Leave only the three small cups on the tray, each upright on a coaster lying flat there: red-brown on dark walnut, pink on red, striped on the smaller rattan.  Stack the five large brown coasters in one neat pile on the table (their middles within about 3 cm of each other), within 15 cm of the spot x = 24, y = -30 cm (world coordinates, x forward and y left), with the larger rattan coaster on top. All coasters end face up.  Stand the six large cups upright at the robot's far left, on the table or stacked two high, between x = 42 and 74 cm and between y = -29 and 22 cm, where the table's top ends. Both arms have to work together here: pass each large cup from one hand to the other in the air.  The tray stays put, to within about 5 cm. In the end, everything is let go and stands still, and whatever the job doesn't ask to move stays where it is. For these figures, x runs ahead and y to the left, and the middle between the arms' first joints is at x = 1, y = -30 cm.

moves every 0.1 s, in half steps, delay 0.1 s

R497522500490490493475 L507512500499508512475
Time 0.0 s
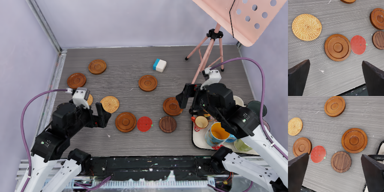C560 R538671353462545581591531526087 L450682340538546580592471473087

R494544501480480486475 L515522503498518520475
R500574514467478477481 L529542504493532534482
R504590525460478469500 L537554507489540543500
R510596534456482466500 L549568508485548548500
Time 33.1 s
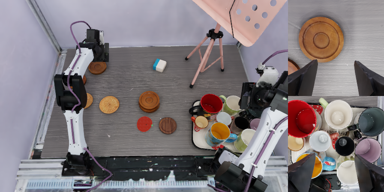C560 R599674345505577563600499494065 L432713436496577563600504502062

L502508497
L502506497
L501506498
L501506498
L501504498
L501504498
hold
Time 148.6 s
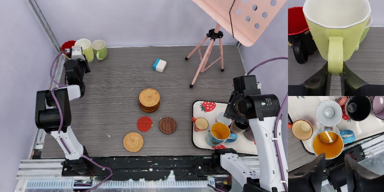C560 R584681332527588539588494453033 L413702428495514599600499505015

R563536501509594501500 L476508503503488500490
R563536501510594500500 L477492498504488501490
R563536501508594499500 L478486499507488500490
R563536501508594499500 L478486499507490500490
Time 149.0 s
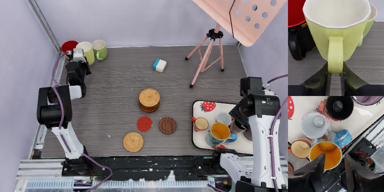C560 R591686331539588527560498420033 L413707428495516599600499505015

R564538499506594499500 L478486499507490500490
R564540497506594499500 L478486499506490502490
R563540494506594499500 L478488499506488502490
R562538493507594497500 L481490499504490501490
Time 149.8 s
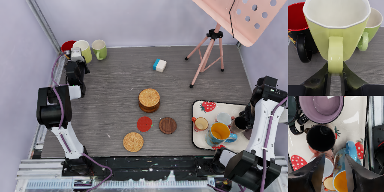C560 R606695331542590493476504403033 L410704429490512599599499510015

R556540481500592500500 L505506496
R551538480497580500500 L505506496
R547534479497570500500 L504502498
R536526481494548501500 L506500499
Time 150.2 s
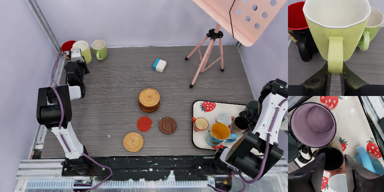C560 R613701330534591478438504421033 L410705428490512599599499511015

R529520484493532503500 L504500501
R518512488493518503500 L504500501
R511506491494512501500
R509500494496508499500
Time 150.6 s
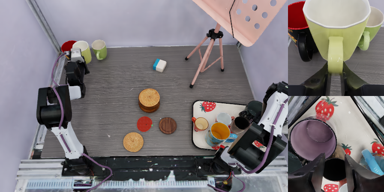C560 R617704328529591471427501431033 L410705428490512599599499511015

R507498493497506498500
R507498493497506498500
R507498493496506499500
R507498493
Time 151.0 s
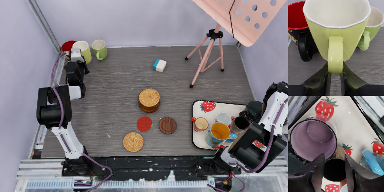C560 R617704328529591471426501432033 L410705428490512599599499511015

R506500492
R501500491
R499498492
R500498493
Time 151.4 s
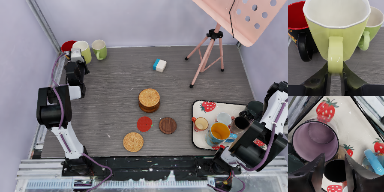C560 R618704328528591470425501434033 L410705428490512599599499511015

R499500494
R500500497
R501500498
hold
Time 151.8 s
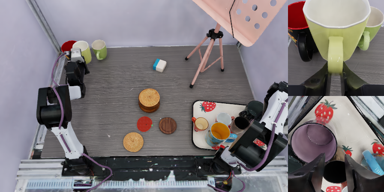C560 R618704328528591468425500434033 L410705428490512599599499511015

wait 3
R510520510505498496500 L499504504507500500490
R519538518511498491500 L499510509513500502490
R517554517510498493500 L499540509512500501490
R509564509505498496500 L498574506507500500490
R505556506 L500592500497500500490
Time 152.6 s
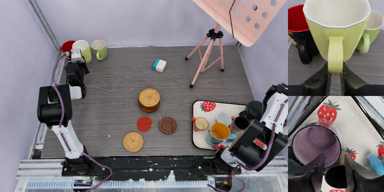C560 R619708329530591470424503435033 L410706429490509599599499511015

R504552505 L501590496493500500490
R495552497499498502500 L502566494496500499490
R488552486495498507500 L500546497498500499490
R489540487495498507500 L500526497
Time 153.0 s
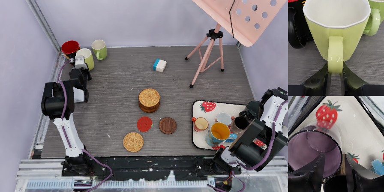C560 R619715328530591470424504435033 L410720428490515598599499511015

R491528491 L501518498
R494518498 L501512498
R494516498 L501510498
R494516498 L501512498
